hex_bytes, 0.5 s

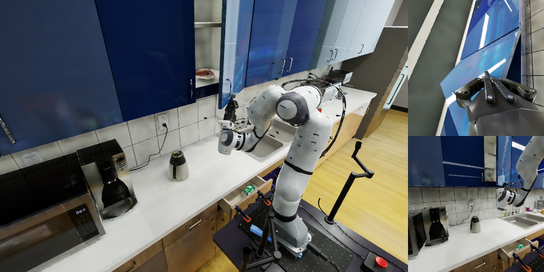R 173 393 1104, 17 -75 64, -34 57 75, 0. Camera 994, 0 52 86, 100 0 0

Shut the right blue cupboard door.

5F69B787373582A773FF6
